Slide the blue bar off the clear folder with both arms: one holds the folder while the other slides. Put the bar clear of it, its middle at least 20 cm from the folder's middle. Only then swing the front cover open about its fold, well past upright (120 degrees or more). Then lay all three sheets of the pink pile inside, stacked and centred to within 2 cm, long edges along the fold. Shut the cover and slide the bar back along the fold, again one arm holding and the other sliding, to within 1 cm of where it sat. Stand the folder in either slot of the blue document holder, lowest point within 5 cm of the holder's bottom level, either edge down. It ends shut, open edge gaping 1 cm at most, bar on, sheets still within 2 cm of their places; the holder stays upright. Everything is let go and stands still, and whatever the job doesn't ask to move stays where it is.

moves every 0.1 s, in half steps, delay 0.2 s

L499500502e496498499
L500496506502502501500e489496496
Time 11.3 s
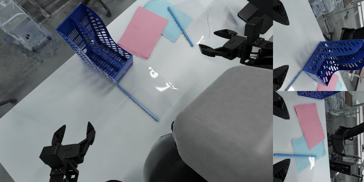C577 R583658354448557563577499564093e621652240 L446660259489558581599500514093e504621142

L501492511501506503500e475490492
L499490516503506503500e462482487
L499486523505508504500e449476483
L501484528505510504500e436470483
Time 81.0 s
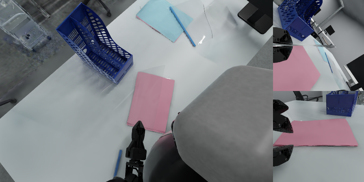C577 R561696266419557516556582489029e657603208 L512690258511513599575564483001e474620145

R463476454501500517500e477490469 L525532494507498536500
R460478457501502517500 L523534495507500536500
R455476458502502518506 L523536495507500536500
R458478456502500518506 L522534497507498536500
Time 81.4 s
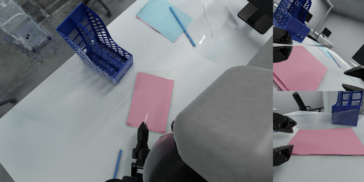C577 R553690257412545518544589491030e654600203 L517697257507509599552585488001e484625145

R472486471501500511500 L516522497506498521500
R473504491 L506508500
R468512506e500530513
R466512507e501534515
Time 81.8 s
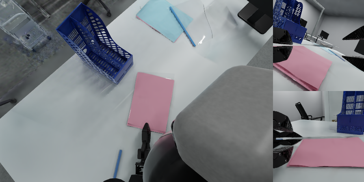C577 R547689253410540519539592491034e651602201 L520701257506507600541591491001e489628146

R480506502
R485506501
R484508503
R482506504
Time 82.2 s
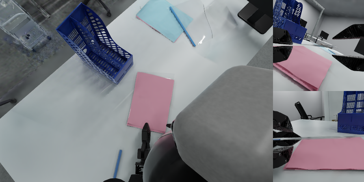C577 R543691254410539519538592492034e651606202 L520701257506507600541591491001e489628147

R486506504e504514512
R489504502e508512515
R490504499
R490504499
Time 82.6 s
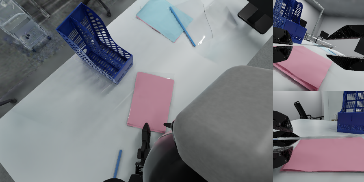C577 R540692255410539519538592492034e650608203 L520701257506507600541591491001e489628147

R491504501
R493502502
R496502501500500500465
R498502499500500500465e506504508
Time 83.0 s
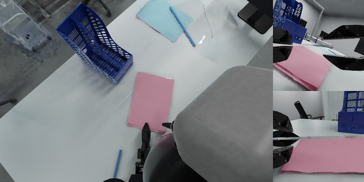C577 R538693255410539519538592492034e650610204 L520701257506507600541591491001e489628147

R498500499500498500474e506502508
R499500497500498500493
hold
hold
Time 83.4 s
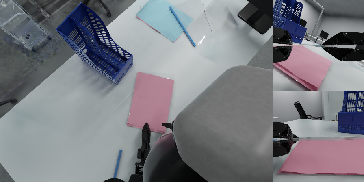C577 R538693255410539519538592492001e650611205 L520701257506507600541591491001e489628147

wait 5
L500500500500500500522
L500500500500500500522
L500500500500500500518
L500500500500500500507
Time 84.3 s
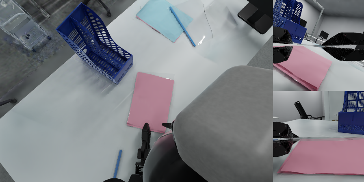C577 R538693255410539519538592492001e650611205 L520701257506507600541591491015e489628147

hold
hold
hold
hold
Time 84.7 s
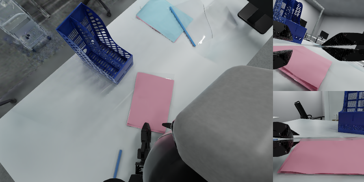C577 R538693255410539518538592492001e650611205 L520701257506507600541591491021e488627146

L493498470
L488494443
L480500428495500496500
L477502431492500493500
L470500439488498485500
L465500446485494476500
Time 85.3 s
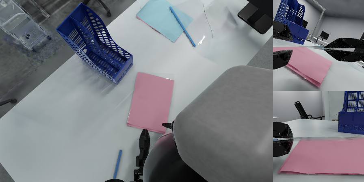C577 R538693255410539518538592492001e650611205 L516700244505509599545589489021e483621143

R506514500501500509499 L462500451480492470500
R511530499502500518499e501530522 L461502453479494470500
R512540502504500520499 L460500455481494468500
R510538501506500519499 L460500455481494468500
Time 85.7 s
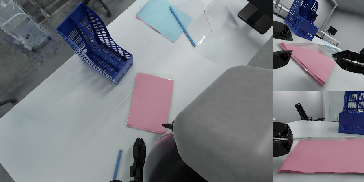C577 R539696254407531519531595493001e650614207 L508700234503521598564575482021e475613140

R508536501504502518499 L462502456479494470505
R508534503504502518499 L460500455479494470505
R505534504505500516499 L460500455479494468505
R504532506503500516499 L462500456479494468500
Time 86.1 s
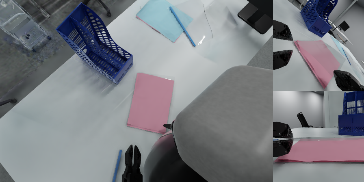C577 R541703254404518519518598496001e647621211 L500700226504535594581554477025e465604141

R501520504501502509519 L462500456481494468500
R499508504501502503519 L463500454481494468500e433468535
R506498502498502487518 L462504451479496470500e431470542
R516496501494500473508 L465504452479496468500
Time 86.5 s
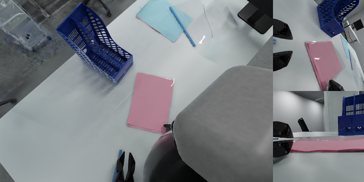C577 R542707254403513519513599497013e646624212 L493700219507544589591533477027e454598145

R523498499494500466505e534446486 L463504452479496468500
R521496501495500471500 L465504454480496472500
R510492501497502484500 L479504468487498483500
R508494503498502487500 L492516485491500489500
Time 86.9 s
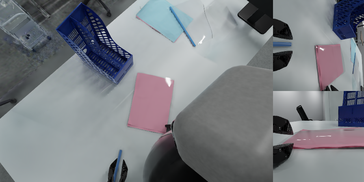C577 R546708253408536518535593492021e650617210 L485700210514554583597507478027e444594152

R508498503497502484500 L496528494494500492500
R507494504498500487500 L491528501496498494500
R505496504499500489500 L491522501
R504496506499502491500 L495518503497500497500
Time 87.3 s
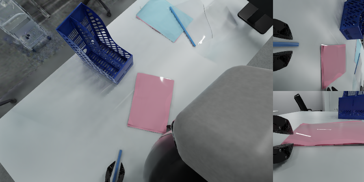C577 R548708252413546517545589490021e652613208 L484704209517557580598501479027e443594153

R501494504 L496512501
R501496503498502489500 L496504499
R504500501495500477500 L499502497
R499494502496500482500
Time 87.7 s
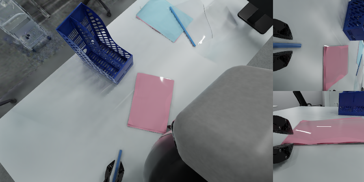C577 R549710251418555516554583488021e652611207 L483706209518557580598499479027e444595153

R497492501498502482500
R499496497497502478500
R495492496496502482500
R494492500498502493500
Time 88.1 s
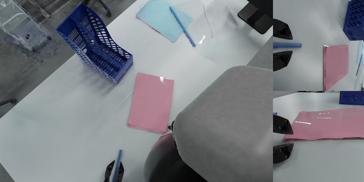C577 R550710250427567514566574486021e651609205 L483706209518558580598499479027e444595153

R493494502
R495496503
R496494505
R496496505
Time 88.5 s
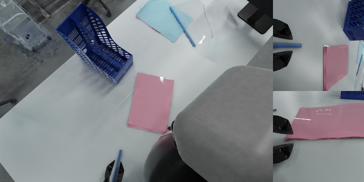C577 R550710250430570513568571485021e650608203 L483706209518558580598499479027e444595153

R496496505
R496496505
R499498504
R499498504
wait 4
L500510500
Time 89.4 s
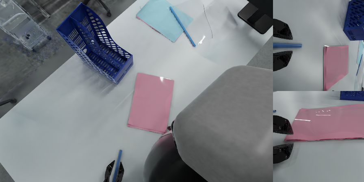C577 R549709250429569514568572485021e650608203 L483706209518558580598499479027e444596152

L500516500
L499518502
L499510502
L499508502
L500508500
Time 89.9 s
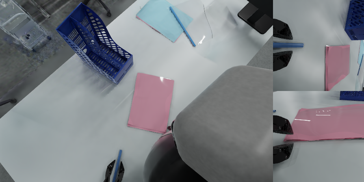C577 R550709250429569514568572485021e650608203 L483709209518558580598499479027e446597151

L500510500
L500512500
L500512500
L498508499
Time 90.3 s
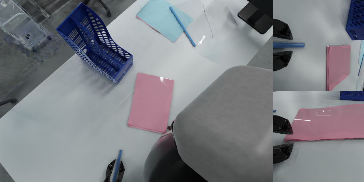C577 R550709250429569514568572485021e650608203 L484711209518558580598499478027e448599150

L497502501500498500473
L499500502500500500473
L502498501501500498481
L502498501501500498489
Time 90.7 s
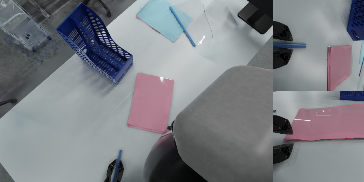C577 R550709250429569514568572485021e650608203 L483712209518558580598499479012e448600150

L499500502502500501489
L499500502502500501489
hold
hold
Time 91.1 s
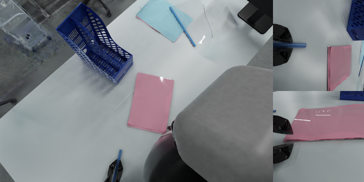C577 R550709250429569514568572485021e650608203 L483712209518557580598499479012e449600150

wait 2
R503506497500496500500 L501498528
R508512494 L500496555500502500490
R508512494 L499494573500504500490
R502510494501498498500 L500492574
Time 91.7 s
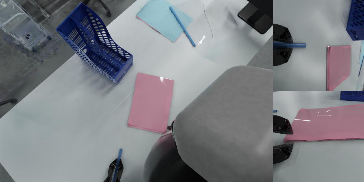C577 R550710250429569513568572486021e650609204 L484712213518558580598499479012e447600151

R496506499 L502492575502504501490
R492504497 L502492575503506499490
R491504497 L502492570
R491504495e503508509 L503494566
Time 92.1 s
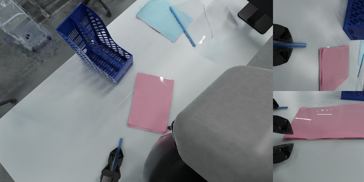C577 R549711251429569513568572487021e651610205 L484711229521558579597499475012e443600155

R491504495e505508510 L509498554
R491504495 L509498547
R495502496 L506498527
R497502497 L507498523
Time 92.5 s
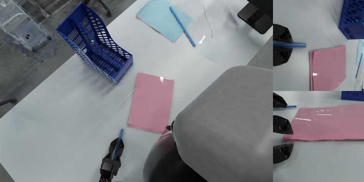C577 R548711251429569513568572487021e651611206 L485711238522557579597499475012e442602157

R496504494 L507502523
R494504494 L508500526
R497504495 L505498516
R497504495 L506500513
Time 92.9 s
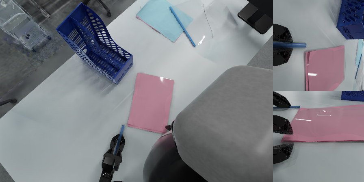C577 R547711251429569514568572487021e650612206 L486712242521557579597499474012e442603157

R497502495 L504500512
R497502495 L504500514
R497502495 L504500512
R497502495 L504500512
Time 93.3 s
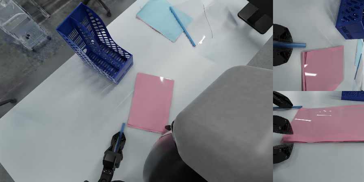C577 R547711251429569513568572487021e650612206 L487712245521557579597499475012e443604157

R497502495e506504508 L504500512
R497502495e506504508 L505500510
R499504496 L504500506
hold
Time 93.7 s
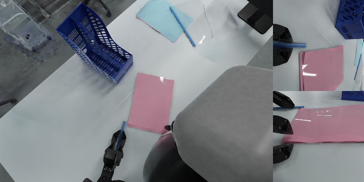C577 R546711251429569513568572487021e650612206 L487712247521557579597499475012e444605157

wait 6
L504500499
L509500499
L509498499
L509498499
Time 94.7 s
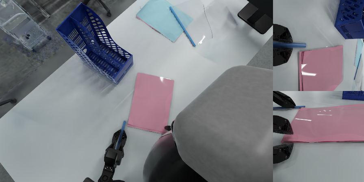C577 R546712251429569513568572487021e651613207 L489712247522557579597498475012e444606156

L509500497
L509500497
L509500499
L511500498
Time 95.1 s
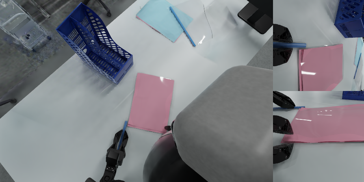C577 R546712251429569513568572487021e651613207 L490712246521557579597499475012e445606156

L511500498
L514500496
L516498495
L500500500500500500490
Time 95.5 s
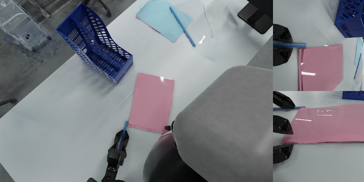C577 R546712251429570513568572487022e651613207 L491712247520557580597499476012e446607155

L500500500
hold
hold
L509500497
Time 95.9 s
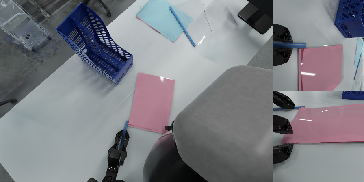C577 R546712251429570513568572487022e651613207 L491712247520557580597499476012e446607155

L516500495500504500490
L516500495
L515494494
L515488494
L515484494
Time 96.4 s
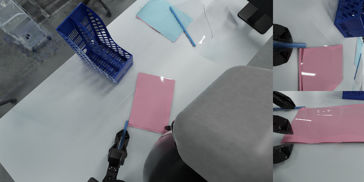C577 R546712251429570513568572487022e651613207 L491712247520557580597500476012e446607155

L513482494
L513488494496504482490
L513496494491504465490
L513500494490504461490
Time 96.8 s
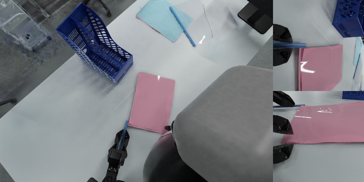C577 R546712251429570513568572487022e651613207 L491709247522557579597495476012e443605157

L513500494489504463490
L511500493490504461490
L511500493490506461490
L511500493490506461490
